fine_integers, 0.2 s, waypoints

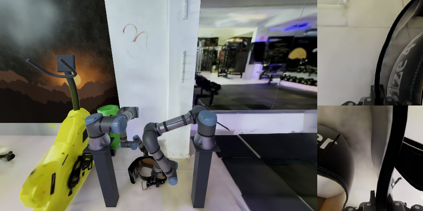R 140 36 104, 5 38 -93, -98 -14 -11, 18. L 465 98 91, -10 -46 -88, -100 3 9, 9. Camera -740 -78 1212, 94 2 -34, 2 -100 -2
13986,3624,10357,-21281,18162,2948,1750,46533,9778,9063,19122,-19167,3726,927

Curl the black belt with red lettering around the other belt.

13936,6105,10354,-20820,18573,2755,0,46530,9795,9052,19123,-19162,3736,10
